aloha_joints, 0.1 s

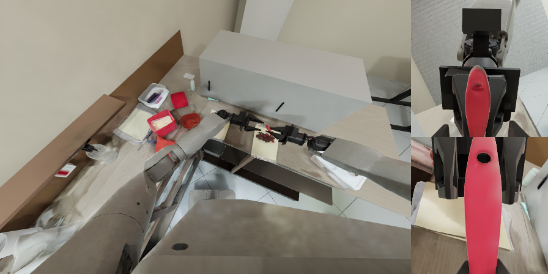R joints -13 -82 51 109 -34 31 16, 462 -267 204, 47 86 -21, 84 -35 42, 15. L joints 34 12 -56 -70 40 -33 73, 469 -213 231, -46 -86 23, -85 35 -40, 38. Torso joints -135. Base. Camera 161 63 741, 43 1 -90, 1 -100 -1
[0.600, 0.209, -0.979, -1.225, 0.706, -0.580, 1.275, 0.42, -0.229, -1.430, 0.895, 1.904, -0.593, 0.542, 0.281, 0.16, -0.135, 0.000, 0.000, 0.000]

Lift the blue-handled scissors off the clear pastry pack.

[0.566, 0.277, -0.964, -1.295, 0.706, -0.534, 1.214, 0.86, -0.225, -1.466, 0.896, 1.904, -0.612, 0.568, 0.281, 0.00, -0.135, 0.000, 0.000, 0.000]
